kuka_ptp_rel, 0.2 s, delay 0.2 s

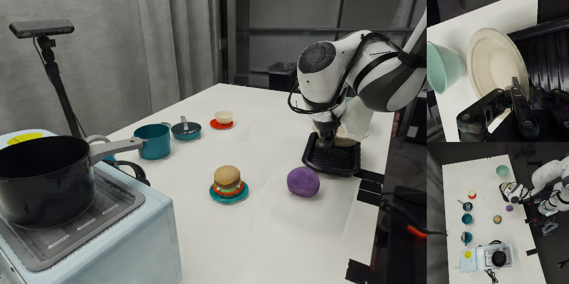R joints -11 7 -11 -148 -73 142 48, 375 -263 76, -8 -63 -77, 7 77 -63, 14. Camera 275 499 441, 49 -74 -46, -84 -54 -4

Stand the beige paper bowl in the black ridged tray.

PTP_REL {A1 -0.03, A2 1.15, A3 -0.07, A4 0.38, A5 -0.92, A6 0.39, A7 1.20}
GRIP(13.2)
